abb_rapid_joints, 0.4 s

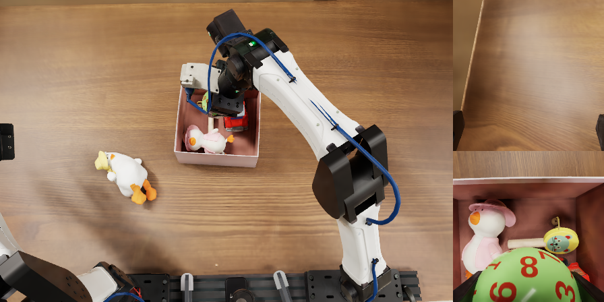R joints 31 126 116 -65 -17 -51, 392 45 137, 5 39 -92, 99 -10 1, 57. L joints 41 83 67 -33 0 39, 298 512 200, 48 42 -77, 15 -90 -40, 94. Camera 32 26 896, 31 -1 -95, -2 -100 0
T_ROB_R: MoveAbsJ [31.3,126.0,116.3,-65.0,-17.4,-51.4], vmax, fine, tool0;
T_ROB_R: g_MoveTo 56.9;
T_ROB_L: MoveAbsJ [41.3,83.0,66.6,-33.3,-0.3,38.9], vmax, fine, tool0;
T_ROB_L: g_MoveTo 94.4;

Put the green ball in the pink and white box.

T_ROB_R: MoveAbsJ [32.0,133.0,112.3,-55.3,-19.9,-53.5], vmax, fine, tool0;
T_ROB_R: g_MoveTo 50.1;
T_ROB_L: g_MoveTo 94.2;
